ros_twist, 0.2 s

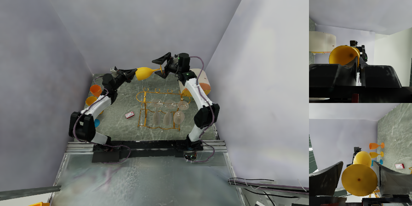R 429 -44 397, 59 79 -19, -3 -21 -98, 87. L 404 93 388, 76 -63 17, 2 28 96, 4. Camera -193 1 961, 52 -4 -85, -2 -100 4

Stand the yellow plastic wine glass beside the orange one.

right_twist: {linear: {x: -0.003, y: -0.002, z: 0.001}, angular: {x: 0.03, y: 0.00, z: 0.04}}
right_gripper: {position: 0.087}
left_twist: {linear: {x: -0.003, y: 0.008, z: -0.004}, angular: {x: 0.01, y: -0.01, z: -0.01}}
left_gripper: {position: 0.000}
